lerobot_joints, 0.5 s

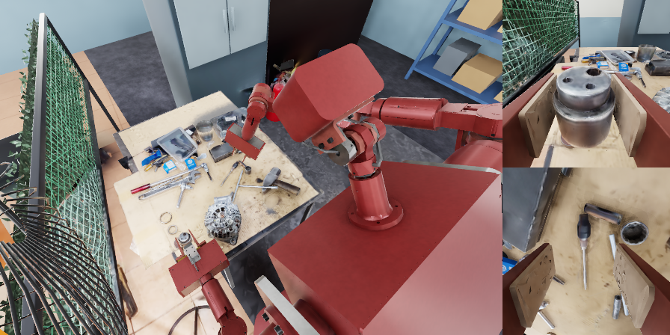R joints 11 92 39 -54 38 84 107, 558 -98 104, 25 10 -96, -88 -39 -27, 41. L joints 77 102 93 107 -56 -2 -111, 357 239 163, 98 -3 -18, -3 -100 0, 34. Camera 54 220 851, 46 -35 -81, -60 -80 0
{"right_j1.pos": 10.9, "right_j2.pos": 92.0, "right_j3.pos": 38.6, "right_j4.pos": -53.6, "right_j5.pos": 37.6, "right_j6.pos": 84.4, "right_j7.pos": 107.3, "right_grip.pos": 55, "left_j1.pos": 77.1, "left_j2.pos": 101.9, "left_j3.pos": 93.4, "left_j4.pos": 107.3, "left_j5.pos": -56.5, "left_j6.pos": -1.9, "left_j7.pos": -111.0, "left_grip.pos": 45}

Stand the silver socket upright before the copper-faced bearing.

{"right_j1.pos": 10.7, "right_j2.pos": 92.9, "right_j3.pos": 38.7, "right_j4.pos": -51.1, "right_j5.pos": 36.9, "right_j6.pos": 82.3, "right_j7.pos": 106.3, "right_grip.pos": 55, "left_j1.pos": 67.8, "left_j2.pos": 94.1, "left_j3.pos": 104.3, "left_j4.pos": 82.6, "left_j5.pos": -57.1, "left_j6.pos": 27.7, "left_j7.pos": -121.5, "left_grip.pos": 0}
